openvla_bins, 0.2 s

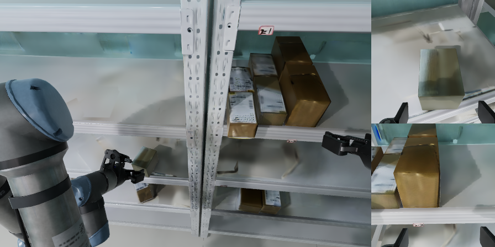R 381 30 529, 11 -23 97, 99 6 -9, 87. L -210 180 896, 29 -2 96, 93 26 -27, 86. Camera 530, -3 -66 -75

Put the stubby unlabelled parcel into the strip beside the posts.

128 128 128 128 128 128 255 130 128 135 128 128 128 251
